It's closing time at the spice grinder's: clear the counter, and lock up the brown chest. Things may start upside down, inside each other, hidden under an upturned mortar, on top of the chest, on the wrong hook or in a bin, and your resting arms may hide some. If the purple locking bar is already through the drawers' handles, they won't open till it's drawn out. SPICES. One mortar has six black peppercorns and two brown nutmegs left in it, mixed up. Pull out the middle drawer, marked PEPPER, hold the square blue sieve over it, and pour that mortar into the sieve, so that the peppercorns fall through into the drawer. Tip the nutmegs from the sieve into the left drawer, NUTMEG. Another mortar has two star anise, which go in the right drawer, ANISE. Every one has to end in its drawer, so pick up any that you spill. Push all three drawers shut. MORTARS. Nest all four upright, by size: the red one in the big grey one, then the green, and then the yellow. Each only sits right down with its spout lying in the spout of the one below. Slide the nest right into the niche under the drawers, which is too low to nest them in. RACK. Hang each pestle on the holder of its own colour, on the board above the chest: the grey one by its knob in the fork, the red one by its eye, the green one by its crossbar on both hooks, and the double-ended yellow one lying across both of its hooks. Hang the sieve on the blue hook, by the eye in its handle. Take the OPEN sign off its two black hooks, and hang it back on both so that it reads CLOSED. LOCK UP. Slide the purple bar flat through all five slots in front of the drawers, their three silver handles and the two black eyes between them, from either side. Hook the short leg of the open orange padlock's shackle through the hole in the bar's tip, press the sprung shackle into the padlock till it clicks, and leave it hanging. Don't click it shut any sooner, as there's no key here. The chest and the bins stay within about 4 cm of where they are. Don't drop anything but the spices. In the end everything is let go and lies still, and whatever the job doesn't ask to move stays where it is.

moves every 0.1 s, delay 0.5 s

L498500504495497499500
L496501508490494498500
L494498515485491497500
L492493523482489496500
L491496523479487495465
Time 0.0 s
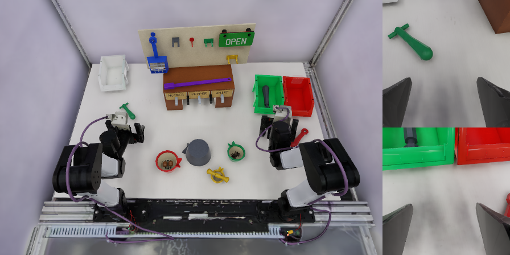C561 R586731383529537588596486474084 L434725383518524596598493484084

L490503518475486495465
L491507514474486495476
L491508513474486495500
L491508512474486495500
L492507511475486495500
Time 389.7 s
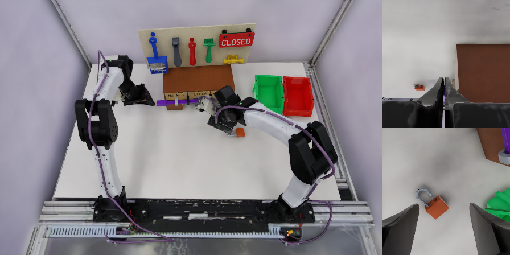C561 R534719382485588545539464585068 L453718403527596503494499600000

R525513487481485478500 L524500502
R523512488483487479500 L528499503
R521510489484488481500 L528499504
R520509490486490483500 L526498505
R518508491488491484500 L524497505
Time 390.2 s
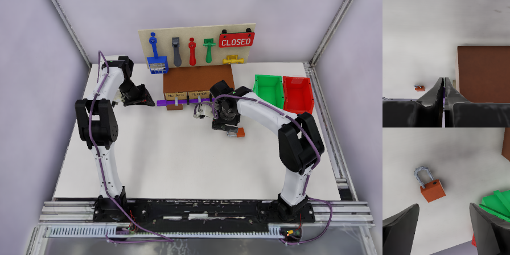C561 R539721380498597526514475596068 L453718403527596502494499600000

R516507491490493487500 L520497506
R514507491490493487500 L515497506
R512507491489493487500 L510498505
R510510492491494489500 L507498504
R510513492492496490500 L507498504
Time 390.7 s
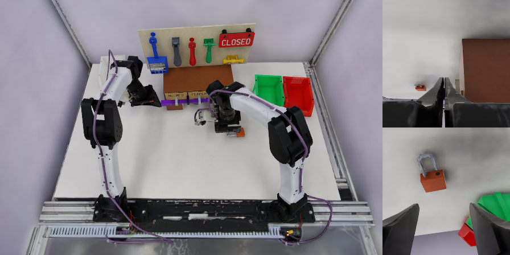C561 R543723380512598514497486599068 L461719403526597501495501600000

R510514490493497492500 L507498504
R510516490493498493500 L507498504
R510517490493498493500 L507498503
R510517490493498493500 L505499503
R510516490493498493500 L503499502
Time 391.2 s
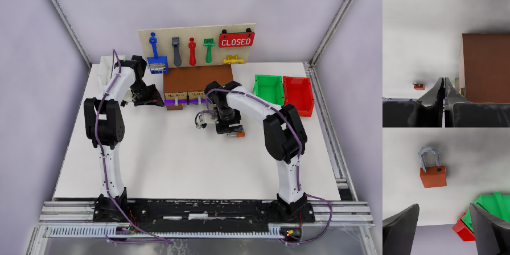C561 R545724380519598510491492599068 L463719403526597501494501600000

R510515490494498493500 L501499502
R510514490494498493500 L502499501
R510514490494498494500 L502499501
R510514490494499494500 L501499501
R508512490494499494500
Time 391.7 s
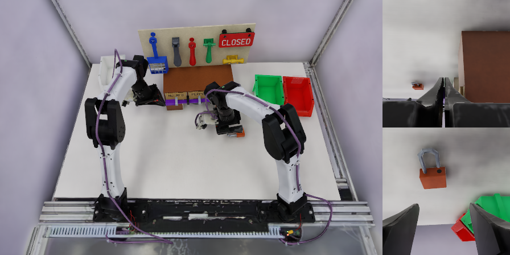C561 R545724381520598510490492599068 L465719403526597501493500600000

R506508493496499496500
R504502495497499498500
R503498496
R501496498
R501497498
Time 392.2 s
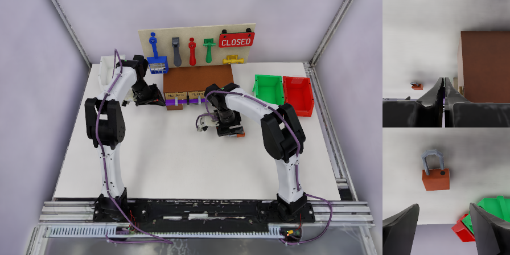C561 R546727379522597507489495599068 L465719404526597502493500600000

R500497499
R500497500
R499497501
R499497501
R499498501
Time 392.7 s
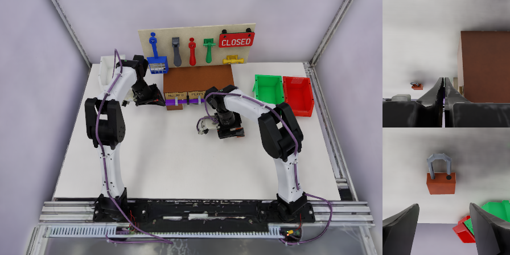C561 R547729378525597504487499599068 L465719404526597502493500600000

R498498502
R498498502
R499498502
R502505501502500500500
R506511501
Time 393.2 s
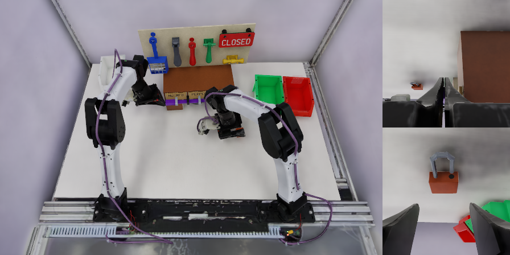C561 R548729378526597504487500599068 L465719404526597502493500600000

R507514501
R507515502
R504513506503500501500
R503512507503500501500
R503510506503500500500
R504511504
R505513503
R506515503
R506515504
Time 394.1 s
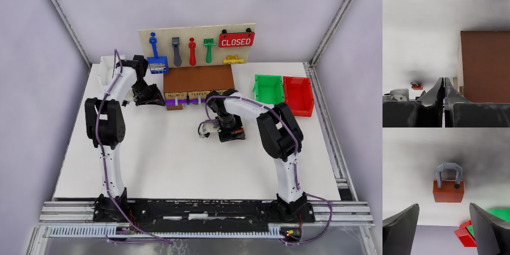C561 R549733376526596503486501599068 L465719404526597502493500600000

R505514504
R505512504
R506511503
R506510502
R507510501
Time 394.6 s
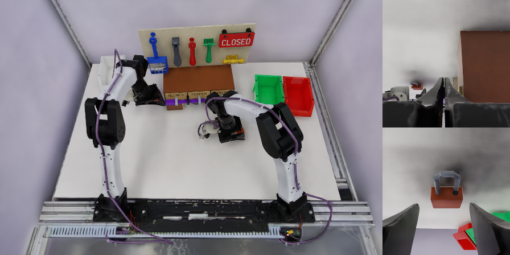C561 R548735377525597504485499599068 L465719404526597502493500600000

R507510501
R506509501
R505507502
R502505501
R501502500
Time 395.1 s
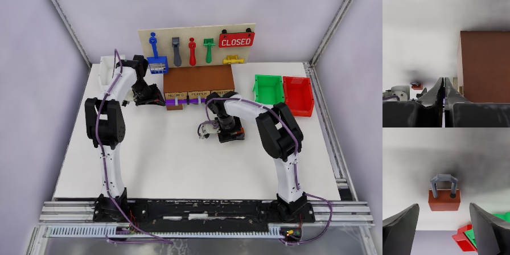C561 R548735377524597506485498599068 L465719404526597502493500600000

hold
hold
hold
R500499500500500500460
R500499500500500500460
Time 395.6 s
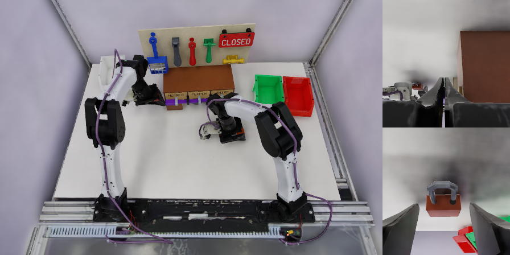C561 R550738378526596506486498599068 L465719404526597502493500600000

R500493499500500500467
R500487499500500500486
R500479499500500500486
R500470499500500500486
R498468501501501509490
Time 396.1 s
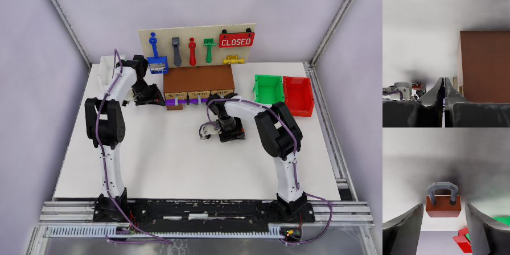C561 R550738378526596506486498599056 L465719404526597502493500600000

R496468505503502518490
R494469509504503526490
R493473511504503530490
R489479513504502531490
R486484515503501532490
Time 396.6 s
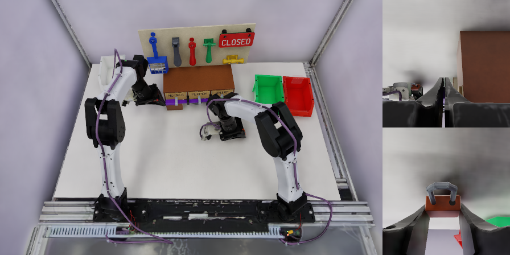C561 R551737377528596503486501599038 L465719404526597502493500600000

R484484518503500533490
R483482522504500534490
R481479525505501535490
R480477527506501535490
R478475529507501536490
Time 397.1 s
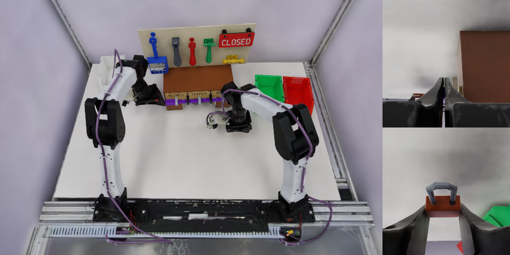C561 R553730380504600504493496600038 L465719404526597502493500600000

R477473531508501536490
R476472534509501536490
R476473535509501536490
R476474535508501536490
R476477534508501536490
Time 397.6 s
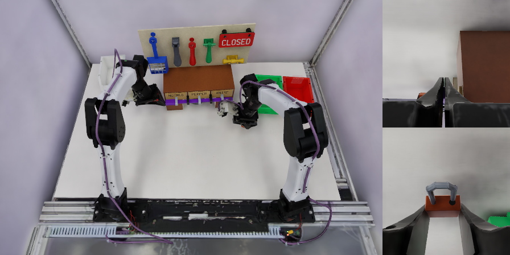C561 R554731385473596503501497600038 L465719404526597502493500600000

R476477532507501537490
R477475531508502537490
R477474527508502536490
R478475523507503535490
R479478516505502532490
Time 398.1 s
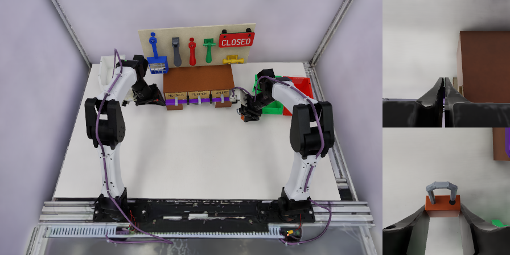C561 R553729393443581509510496599038 L465719404526597502493500600000

R481482511503501530490
R483482509503501526490
R485481508503500525490
R487482506503500522490
R488482506503500521490
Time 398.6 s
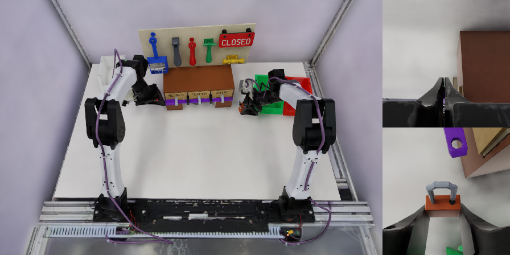C561 R550727402420558518517494598038 L465719404526597502493500600000

R487483504503499517490
R485483503503498513490
R484483503503497510490
R483484502502497509490
R484485500502497508490
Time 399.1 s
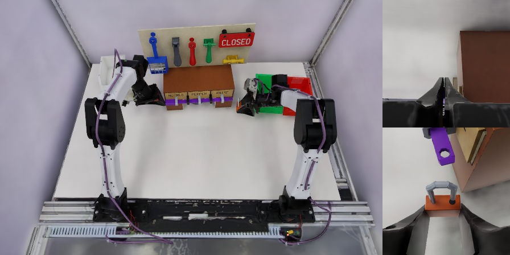C561 R547727404411539522523498597037 L465719404526597502493500600000

R484486498502496507490
R485486497502495506490
R486486497502495506490
R487486497502495506490
R487486497502495506490
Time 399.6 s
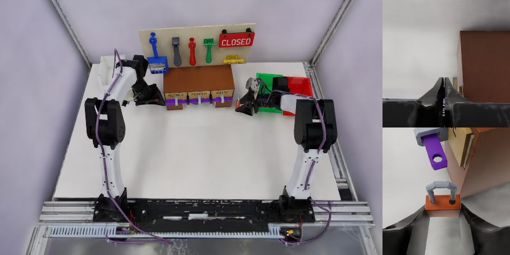C561 R545727405409533526527498596037 L465719404526597502493500600000

R487486497501495506490
R489487497501495505490
R492489498501496504490
R497492500501498502490
R499493502
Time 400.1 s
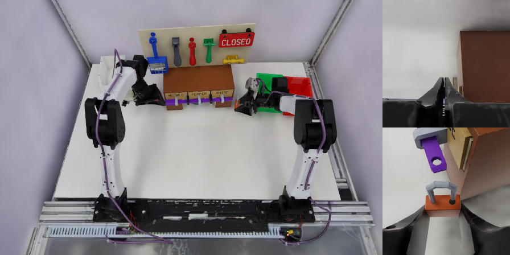C561 R544727405409531526527498596037 L465719404526597502493500600000

R500495503
R501495503
R501495504
R501496503
R501497502
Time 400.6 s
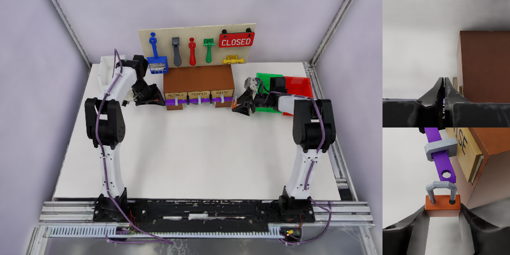C561 R541725404406527522523500597037 L465719404526597502493500600000

hold
hold
hold
R498500499
R496499499
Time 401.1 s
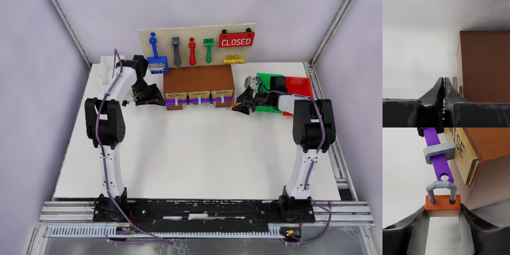C561 R541724405406526522523499597037 L465719404526597502493500600000

R494499498
R493499498500500500490
R495497499
R498495500
R500493500
R500491500
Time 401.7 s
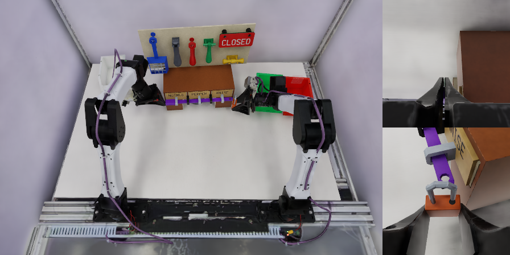C561 R541724404406527522523500597037 L465719404526597502493500600000

R500492500
R500493500
R500496500
R501497500
R500497500
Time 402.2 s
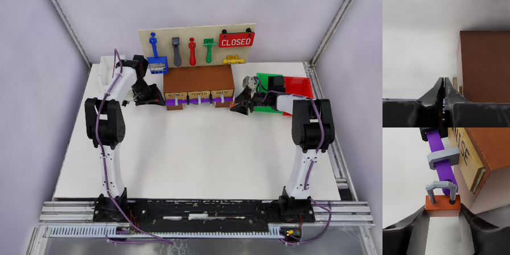C561 R539723404406526521522501598037 L465719404526597502493500600000

R500497500
R500498500
hold
hold
hold
hold
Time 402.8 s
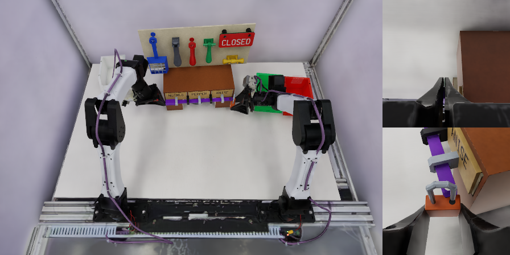C561 R539722404406526521522500598037 L465719404526597502493500600000

R498501499
R495501499
R493501499
R492501499
R492501499
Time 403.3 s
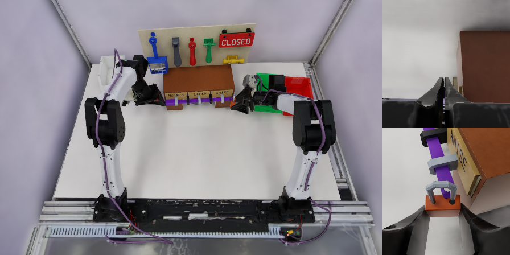C561 R539721404406526522523500597037 L465719404526597502493500600000

R492501499
R495501499
R498501500
hold
hold
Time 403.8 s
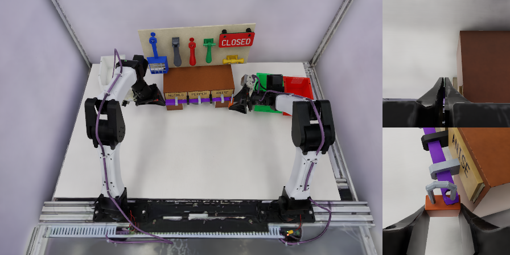C561 R537721404406527522523500597037 L465719404526597502493500600000

hold
R500504500
R500507500
R500507500
R500510500
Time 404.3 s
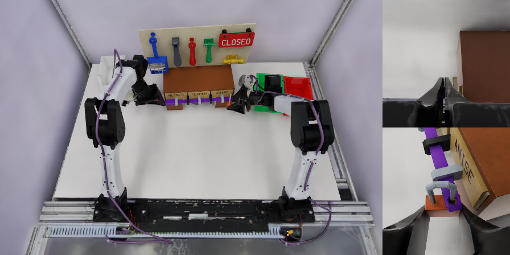C561 R535721404406527522523500597037 L465719404526597502493500600000

R500513499
R500513499
R500516499
R500519498
R500519498497499500490
R500518498497499500490
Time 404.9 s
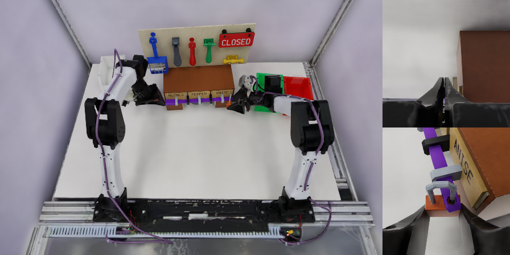C561 R535721404406526522523498597037 L465719404526597502493500600000

R500518498496499500490
R500518498496499500490
R500518498496499500490
R500518498496499500490
R500516498496499500490
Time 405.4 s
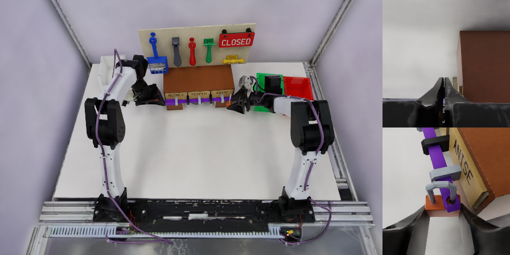C561 R535721404406526523523496597037 L465719404526597502493500600000

R500510499
R500503499
hold
R500497500
R500497500
R500498500
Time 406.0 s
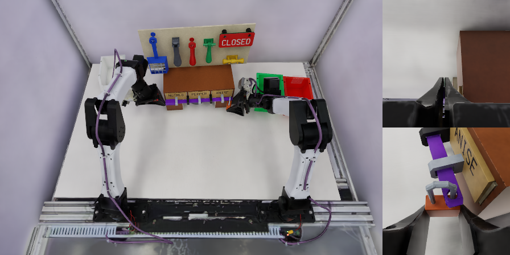C561 R535726404406527522523500597037 L465719404526597502493500600000

R500497500
R500497501
R500497501
R500497502
R500497502
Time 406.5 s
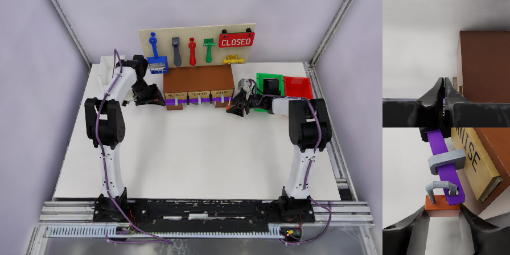C561 R535726404406527522522500597037 L465719404526597502493500600000

R500497502
R500498501
hold
hold
L497493497
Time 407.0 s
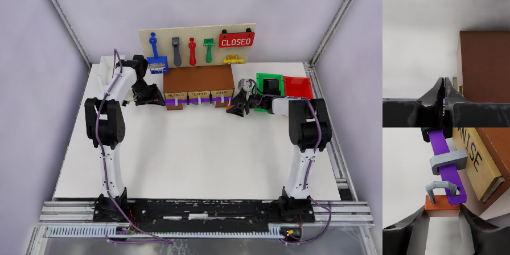C561 R535726403406527521522501598037 L465719404526597502493500600000

L494485494
L491478492
L487471489
L488467488506506503500
L489465488512511506500
L493467488516515510500
L495478486516517514500
L496494487515517518500
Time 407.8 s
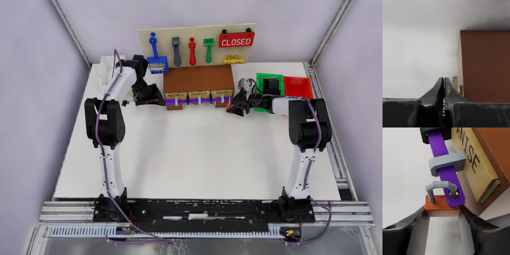C561 R535726404406527521522500598037 L465718404526596502493500600000

L494504490515516521500
L493506494517515522500
L494502498519514522500
L496499501521513521500
L498499503522513521500
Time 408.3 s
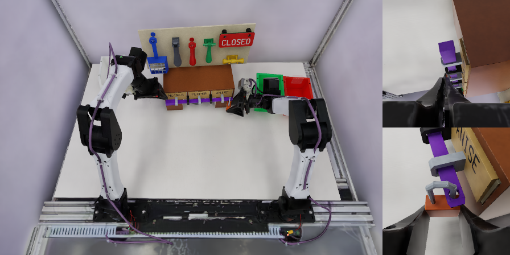C561 R535726404406527521522500598037 L469703401530594515508481598000

L500501504522512521500
L501502506522512521500
L502502508523511521500
L503501509524511520500
L503501510525510520500
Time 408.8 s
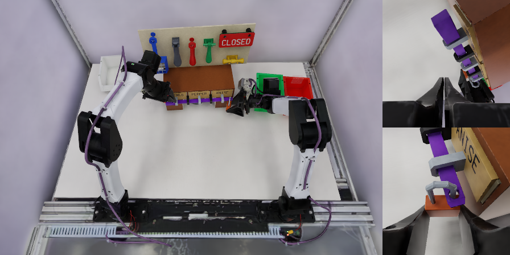C561 R535726404406527521522500598038 L479701396526593528534464587000

L504499512525510519500
L505498515526509519500
L505498516526509518500
L505499516527508518500
L505498517527508518500
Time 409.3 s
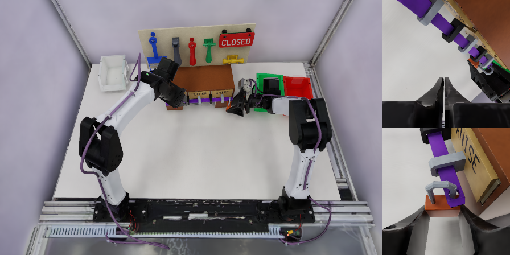C561 R535726404406527521522500598038 L491700393525587543557451566000

L505496518528508517500
L505494520529508516500
L504495520529507516500
L504494521529507515500
L504493522529507515500
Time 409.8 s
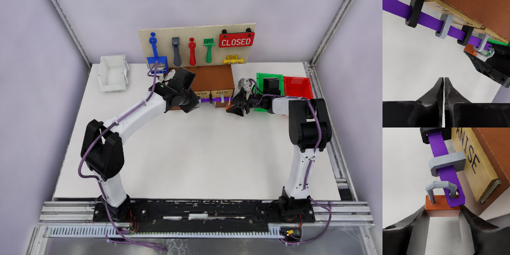C561 R535726404406527521522500598038 L504700391529577557575445537000

L504494522529507514500
L503496522528506514500
L503499522528506514500
L502501522527506514500
L502505523527506514500
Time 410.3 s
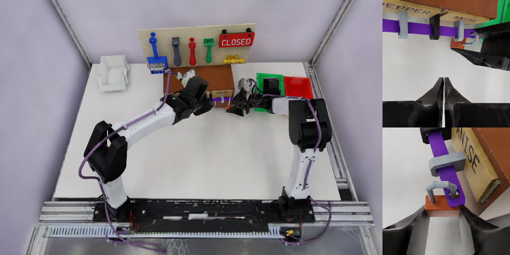C561 R535726404406527521522500598038 L516700390538563568584446503000

L501509523526506514500
L501509521526507514500
L500508520524507513500
L499506519523506512500
L497505518520505510500
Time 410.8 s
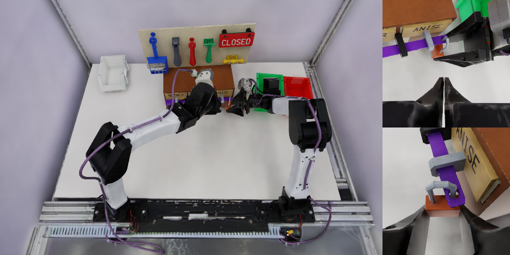C561 R535726404406526521522500598038 L525696391549546574585457470000

L494507517518503509500
L492509516516502509500
L490511517514500508500
L489512517513499508500
L487513517511498508500
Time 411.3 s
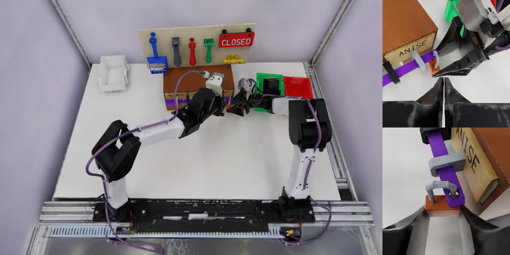C561 R535726404406526521522500598038 L530697393560532574580476445000

L487514520508496506500
L487515522505493505500
L488516524503491504500
L488515525502490504500
L489510527503490503500
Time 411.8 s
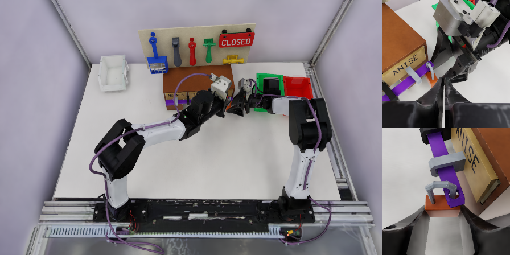C561 R535726404406526521522500598038 L534696393568523569573490432000

L489503527503490501500
L488499526504490500500
L486498524503489500500
L484498524503489501500
L484499524503489501500
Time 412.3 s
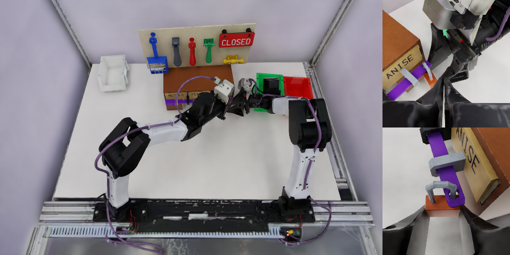C561 R535726404406526521522500598038 L536700393571523567570495428000

L484499524503489501500
L484500522503489501500
L485501518502490501500
L489499512502492501500
L494498507501495500500
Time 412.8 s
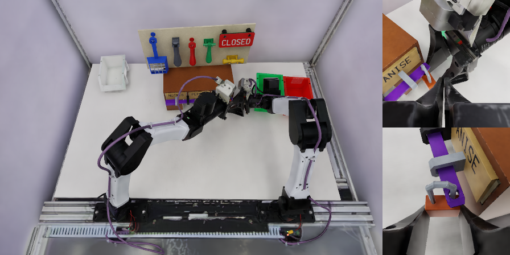C561 R535726404406526521522500598038 L537701394571523566569496428000

L497498503
hold
hold
hold
hold
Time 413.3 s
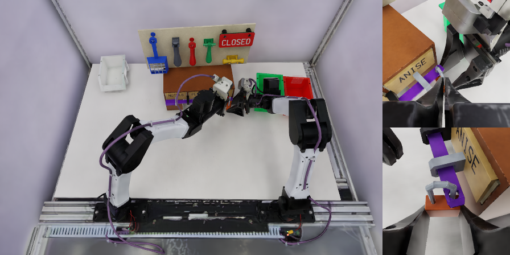C561 R535726404406526521522500598038 L534701399566523572574498433000

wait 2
L504503504
L508505509
L508505508
L508507509
L507506507
L508504509
L505504506
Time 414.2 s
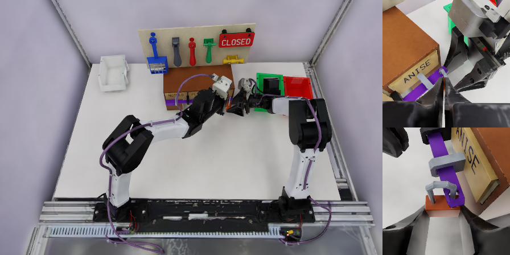C561 R535726404406526521522500598038 L534701400564522574576498435000

L504506504
L504507504
L506507505499500502500
L506509506
L504509504
